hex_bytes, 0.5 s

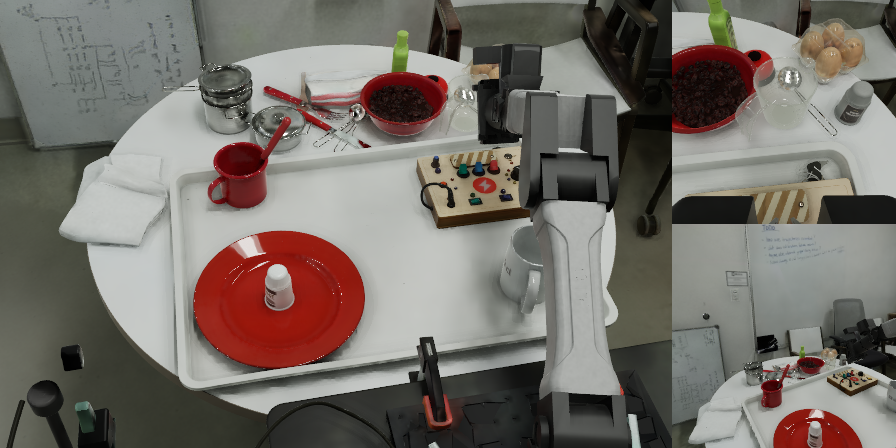R 259 841 991, -5 63 78, 100 -2 8, 9. Camera 947, 0 73 69, 100 0 0

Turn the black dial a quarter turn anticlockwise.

7238BB7B8452815AABA55
